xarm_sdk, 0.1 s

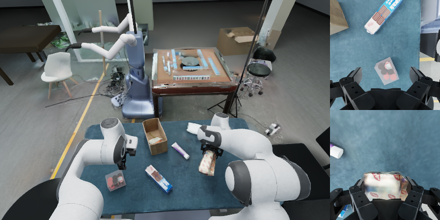R 450 -249 161, -22 6 -97, -38 -92 3, 68. L 332 256 323, 2 -1 -100, -100 -1 -2, 85. Camera -87 25 1148, 70 2 -72, 2 -100 -1
right.set_servo_cartesian([450.4, -249.4, 161.3, 178.3, 12.9, -22.7])
right.set_gripper_position(680)
left.set_servo_cartesian([331.8, 256.0, 322.9, -178.8, -0.5, -89.5])
left.set_gripper_position(849)

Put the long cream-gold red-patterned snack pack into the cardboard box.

right.set_servo_cartesian([463.5, -222.8, 177.6, 177.5, 9.5, -13.9])
right.set_gripper_position(281)
